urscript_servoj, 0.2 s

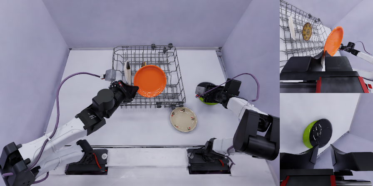R joints -19 80 36 -6 -19 -98, 342 -393 76, 67 12 -74, 74 -10 66, 46. L joints -47 54 35 12 -16 -45, 260 61 259, 85 -51 -14, -30 -68 67, 5. Camera -117 47 858, 50 -1 -86, -1 -100 1
servoj([-0.3263, 1.3969, 0.6269, -0.1124, -0.3329, -1.7141]) # right
rq_move(115) # right
servoj([-0.8194, 0.9485, 0.6041, 0.2028, -0.2768, -0.7805]) # left
rq_move(240) # left

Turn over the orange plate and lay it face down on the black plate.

servoj([-0.3032, 1.5710, 0.7181, 0.0005, -0.3207, -1.6927]) # right
rq_move(114) # right
rq_move(255) # left
